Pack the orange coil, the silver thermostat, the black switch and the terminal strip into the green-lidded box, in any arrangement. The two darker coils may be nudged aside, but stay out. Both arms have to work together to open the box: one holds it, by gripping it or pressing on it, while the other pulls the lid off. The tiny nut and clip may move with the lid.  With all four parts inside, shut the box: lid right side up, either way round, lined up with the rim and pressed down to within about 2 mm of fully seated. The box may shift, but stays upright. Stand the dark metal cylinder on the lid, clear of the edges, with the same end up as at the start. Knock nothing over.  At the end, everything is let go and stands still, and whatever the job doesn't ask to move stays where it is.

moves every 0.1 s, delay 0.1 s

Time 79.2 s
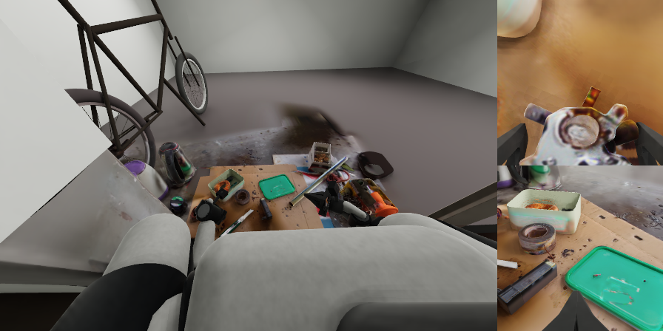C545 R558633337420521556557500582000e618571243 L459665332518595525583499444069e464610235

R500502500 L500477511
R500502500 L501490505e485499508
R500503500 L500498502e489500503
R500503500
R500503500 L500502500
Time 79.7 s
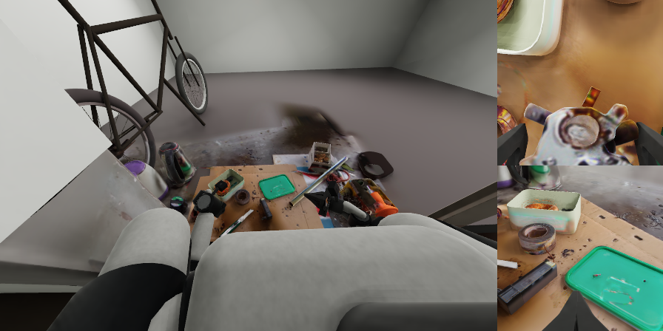C545 R558633337420521556557500582000e618571243 L459657335518595526582500443069e457609239

R500502500
R500502500
R500503500
R500503500
R500503500 L500502500
R500503500 L500502500
R500503500 L501503500
R500503500 L501503500
R500503500 L500503500
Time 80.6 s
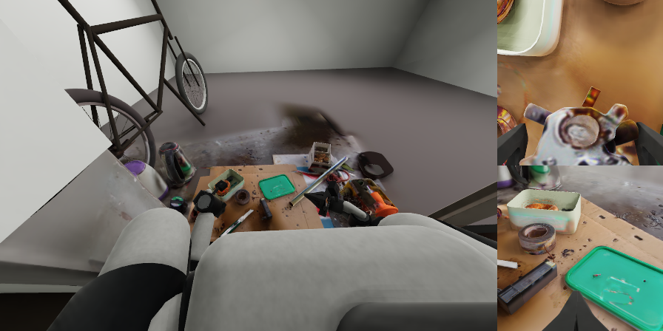C545 R558633337420521556557500582000e618571243 L459657335518595526582500443069e457609240

R500502500 L499503500
R500502500 L499503500
R500503500 L503499509
R500503500 L506495518501500499490
R500503500 L509491528502501499490
R500503500 L510490532502501499490
R500503500 L512490533502502498490e494497533
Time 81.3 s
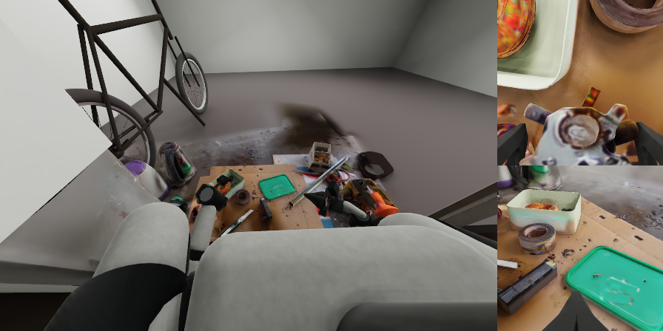C545 R558633337420521556557500582000e618571243 L462653344519594527582500443069e456608248

R500502500 L510491535e494495534
R500502500 L510494535501503500490
R500503500 L510495534501503500490
R500503500 L513497535501504499490
R500503500 L514500537501505500490
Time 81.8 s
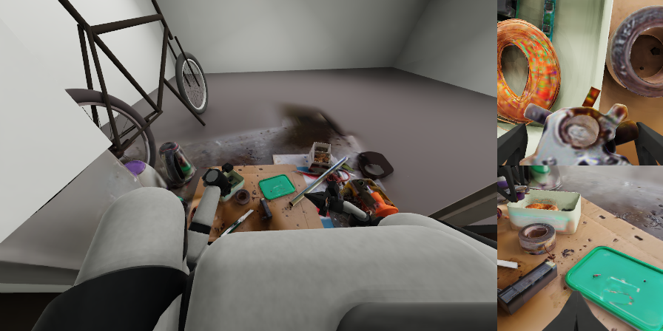C545 R558633337420521556557500582000e618571243 L466650359521594528581500441069e456605262

R500503500 L515501536501505500490
R500503500 L515501536501506500490
R500502500 L515503537501506500490e510487534
R500503500 L513502535501505500490
R500503500 L510509530501504500490
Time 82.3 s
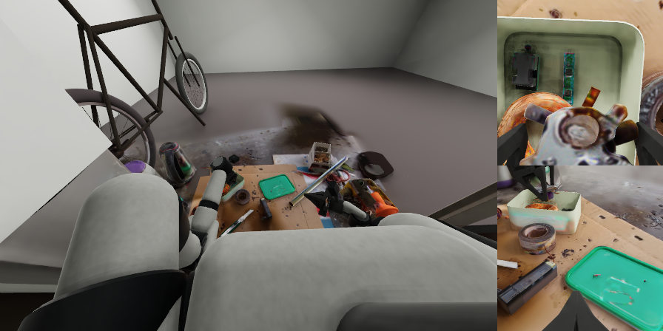C545 R558633337420521556557500582000e618571243 L471651376522594525576500434069e461599278

R500503500 L510517526501504500490
R500502500 L506529514
R500503500 L505533505
R500503500 L503531501
R500502500 L503528500
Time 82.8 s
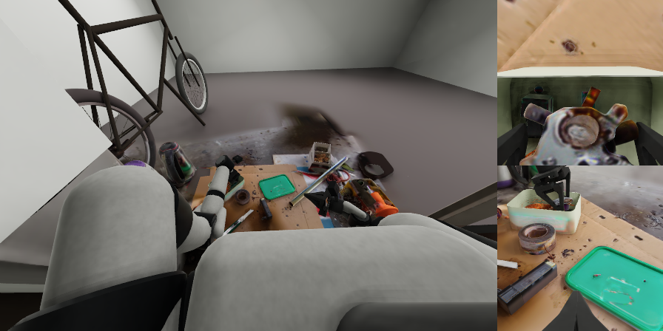C545 R558633337420521556557500582000e618571243 L473664384522594525573501432069e467594287

R500502500 L503517502
R500503500 L503512500
R500503500 L502509498499500499514
R500503500 L501508497499500499511
R500503500 L501508496499500499509
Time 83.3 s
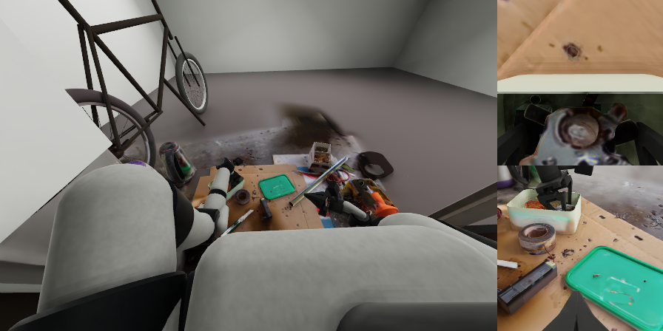C545 R558633337420521556557500582000e618571243 L474666385522594526573502432078e469593289

R500503500 L501506498
R500502500 L501506498
R500502500 L501506498
R500503500 L501497498
R500503500 L501487498
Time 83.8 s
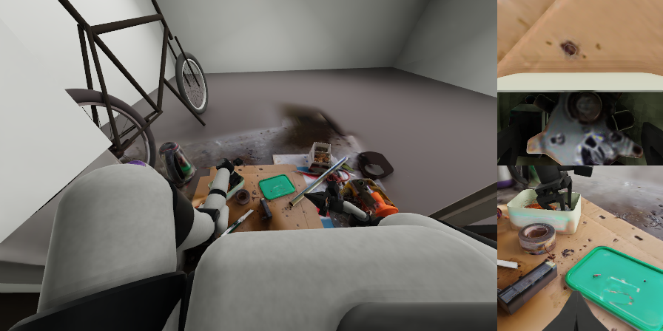C545 R558633337420521556557500582000e618571243 L474667385523594526573501432078e468593289

R500503500 L501471499500501500495
R500503500 L497462499500500501495
R500503500 L496459499500500501473
R500502500 L496461499499500501476
R500502500 L496470500499500501476
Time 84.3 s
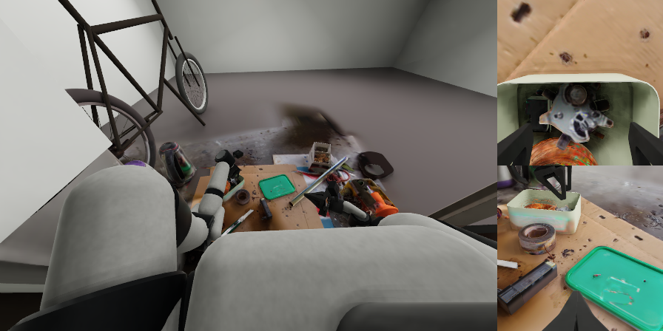C545 R558633337420521556557500582000e618571243 L475649384525594525572499431048e464594286

R500503500 L496474503501500501490
R500503500 L497488501500500501495
R500503500 L498498499
R500503500 L499502499
R500503500 L499502499
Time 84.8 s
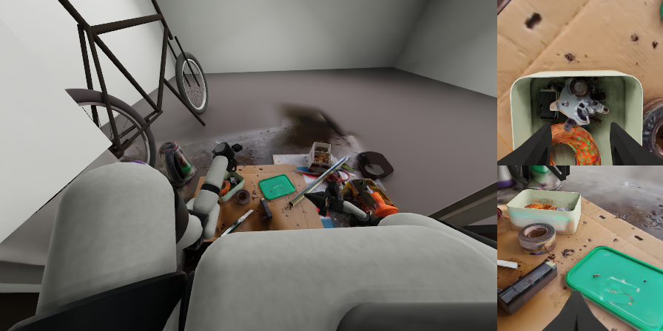C545 R558633337420521556557500582000e618571243 L475641385525593526572500431038e461593287

R500502500 L499502500
R500503500 L499502500
R500503500
R500503500
R500502500 L499502500
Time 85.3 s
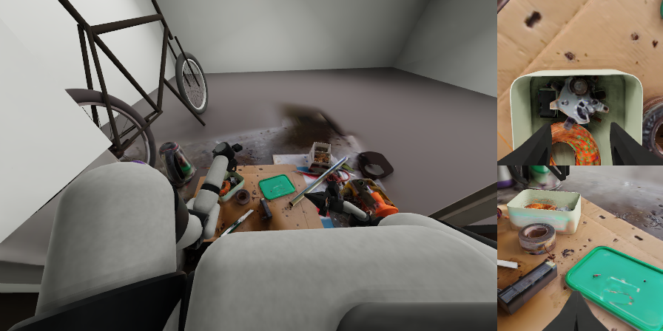C545 R558633337420521556557500582000e618571243 L475641385524594525572500431038e461593287

R500502500 L499503500
R500503500 L500503500
R500503500 L500503500
R500503500 L500502500
R500502500 L510507496501503501500e501505497
R500503500 L538519485501511501500e504511490
R500503500 L571531468501521500500e508517482
R500502500 L596541447500528497500e510521474
R500502500 L602538436501528494500e509521471
R500503500 L586527439501523493500e508518474
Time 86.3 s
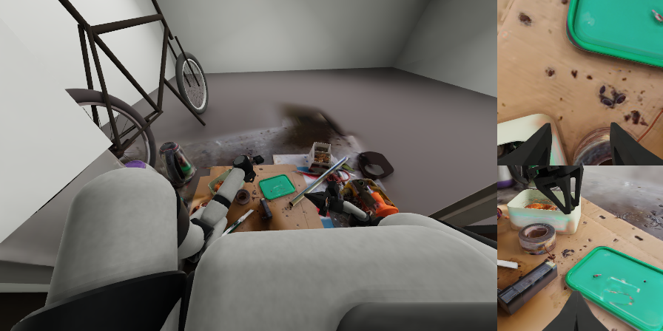C545 R558633337420521556557500582000e618571243 L511653367532593517544501410038e463598280

R500503500 L554516458501515495500e505512482
R500503500 L521508483501506497500e501507492
R500503500 L503503498
R500503500 L500501502
R500503500 L501501502
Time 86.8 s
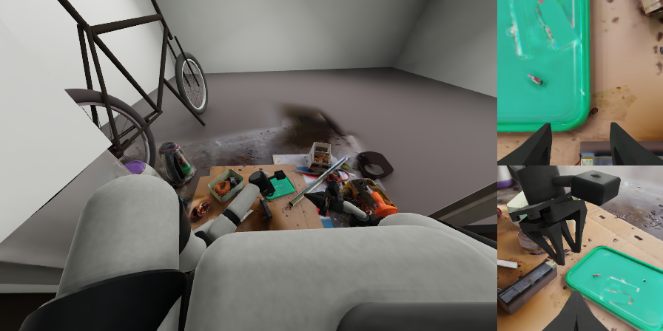C545 R558633337420521556557500582000e618571243 L524657356538592512531499405038e465601274

R500503500 L501501502
R500503500 L501502502
R500502500 L501502501
R500502500 L501502500
R500503500 L501502500
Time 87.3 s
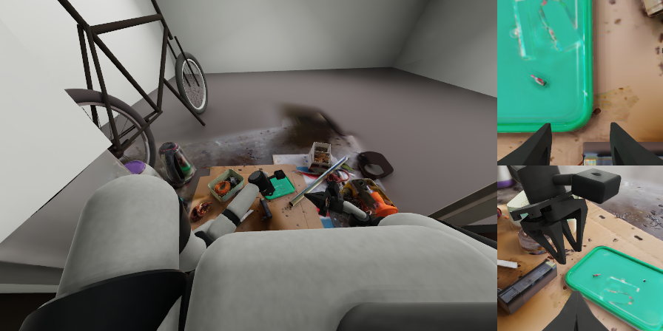C545 R558633337420521556557500582000e618571243 L525657357539591513531500405038e465601275

R500503500 L500503500
R500502500 L500503500
R500503500 L500503500
R500503500 L500503500
R500502500 L500503500
R500503500 L503508500
R500503500 L506514500
R500502500 L510524499
R500503500 L515529498
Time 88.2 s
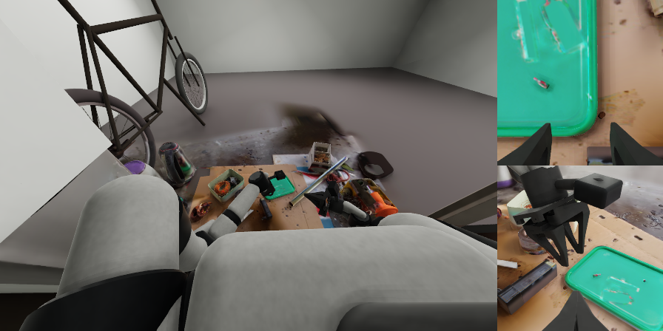C545 R558633337420521556557500582000e618571243 L525660358538591514531501405038e467601275

R500503500 L515529498
R500503500 L514525499
R500503500 L510518501
R500503500 L508513500
R500502500 L505509500
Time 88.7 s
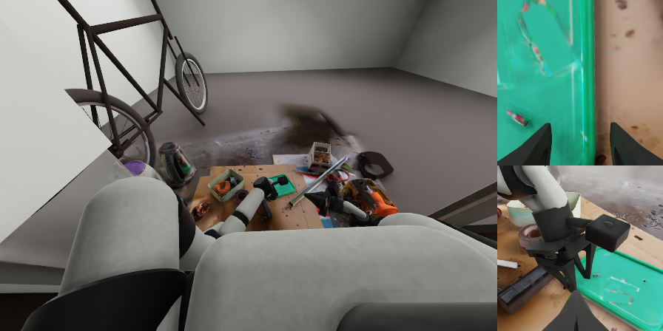C545 R558633337420521556557500582000e618571243 L531671358538591514531501405038e474602276

R500502500 L503507499
R500503500 L501505499500500500472
R500503500 L501504498500500500472
R500503500 L501504498499500500484
R500503500 L501504498
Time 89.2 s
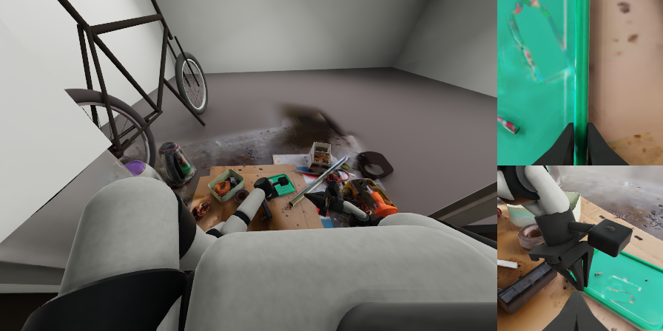C545 R558633337420521556557500582000e618571243 L531671358538591514531501405008e475601276

R500502500 L501504498
R500502500 L501503499
R500503500 L500505497
R500503500 L499507495
R500503500 L499507496500500500491
R500503500 L500506496500500500491
R500502500 L501505497500500500493
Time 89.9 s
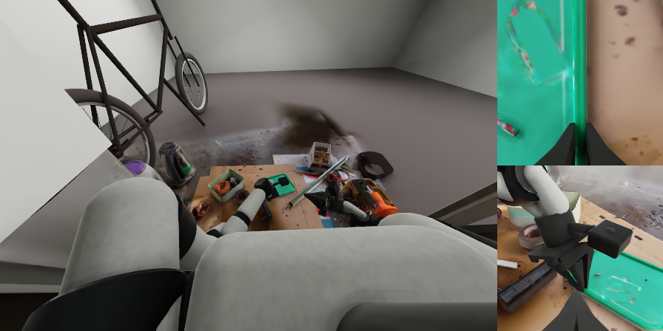C545 R558633337420521556557500582000e618571243 L532672358539591514531501405007e475602276

R500502500 L500505497499500500494
R500503500 L500505497499500500494
R500503500 L500504498
R500503500 L500503498
R500503500 L500498499
R500503500 L501493499
R500502500 L501481499
R500502500 L500469501
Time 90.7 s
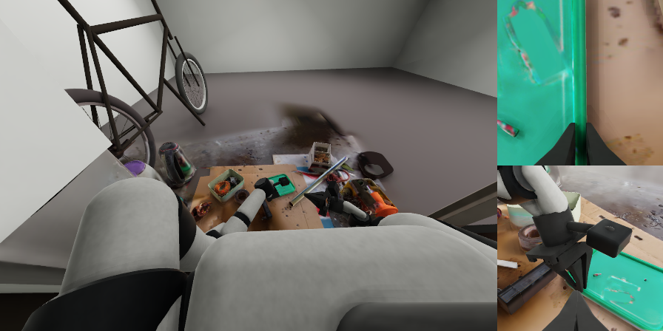C545 R558633337420521556557500582000e618571243 L532669356539591512531499405007e474601276

R500503500 L499460503
R500503500 L497455506
R500503500 L498464506
R500502500 L498474505
R500502500 L498488503
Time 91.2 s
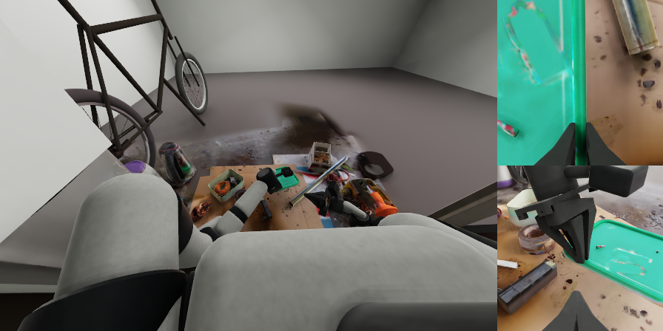C545 R558633337420521556557500582000e618571243 L533652356540591512531499405007e470600277

R500503500 L497497502
R500503500 L499499503
R500503500 L499499503
R500503500 L499499503
R500503500 L499499503
R500503500 L499499502
R500502500
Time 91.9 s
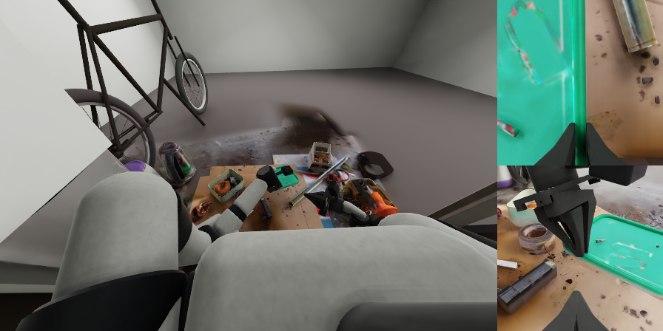C545 R558633337420521556557500582000e618571243 L532650357539591513531500405007e469599278

R500503500
R500503500 L500503500
R500502500 L500503500
R500502500 L500503500
R500503500 L500503500
R500503500 L490503500500498500494
R500503500 L479503500500495500494
R500503500 L468504499500493500494
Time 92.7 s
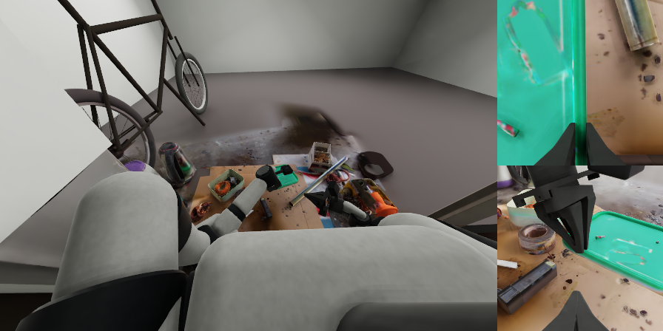C545 R558633337420521556557500582000e618571243 L529648358539591515533501406007e466600277

R500503500 L462507497499491500494
R500502500 L461508495498491500494
R500502500 L463507495498492499494
R500503500 L464506496499492499494
R500503500 L463507496499492500494
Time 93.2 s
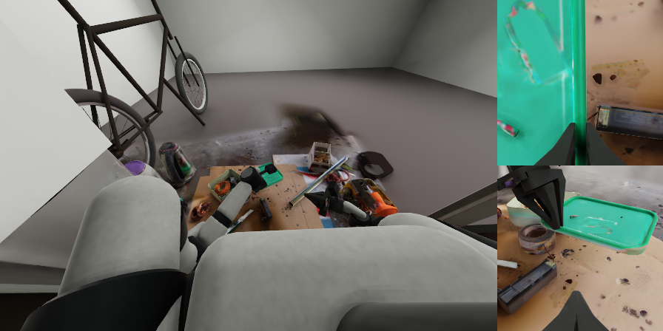C545 R558633337420521556557500582000e618571243 L512648357536591520545502411007e459601271

R500503500 L464507495499492500494
R500503500 L463507495498491499494
R500502500 L464506495498491499494
R500502500 L464506496499492499494
R500503500 L465506496499492499494
